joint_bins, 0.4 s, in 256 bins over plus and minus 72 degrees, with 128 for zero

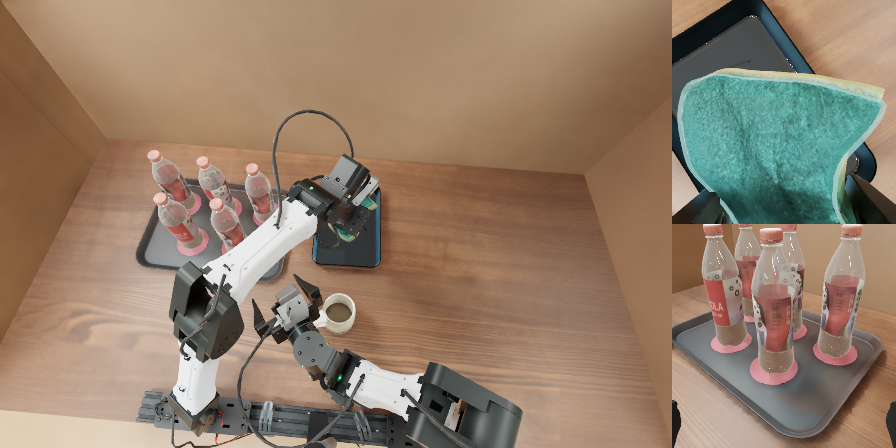R joints 67 94 31 54 28 4, 239 110 180, 77 62 -14, 62 -78 -1, 97. L joints -34 120 111 -51 -1 -1, 442 -39 187, 43 -28 -86, -54 -84 0, 55. Camera 26 -20 895, 48 2 -88, 8 -100 2

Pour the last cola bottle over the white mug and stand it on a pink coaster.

127 105 115 120 121 127 254 129 140 130 131 128 127 78
